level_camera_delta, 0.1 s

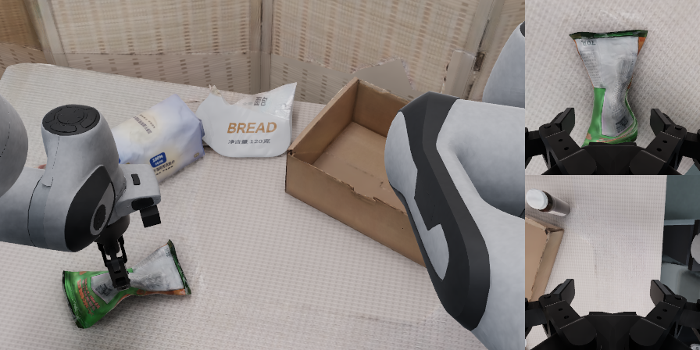R 247 675 445, -2 100 0, -21 -1 -98, 85. L -233 898 569, 0 100 0, 33 0 -95, 85. Camera 991, 0 77 64, 100 0 0

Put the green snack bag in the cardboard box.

L501512503500500500500
